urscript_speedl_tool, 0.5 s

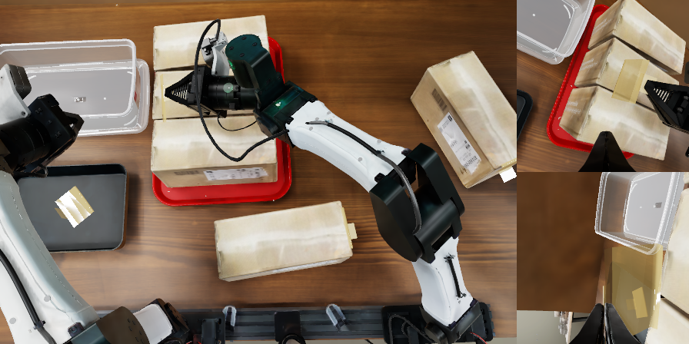R -171 699 373, -94 30 17, 33 93 15, 3. L -291 598 274, 24 75 62, 78 -52 34, 0. Camera 920, -2 95 30, 100 2 0

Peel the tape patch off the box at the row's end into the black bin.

speedl(in_tool([-0.088, -0.030, 0.076, -0.07, 0.02, -0.06]), a=5) # right
rq_move(255) # right
speedl(in_tool([0.001, 0.003, -0.004, 0.00, 0.02, 0.02]), a=5) # left
rq_move(255) # left
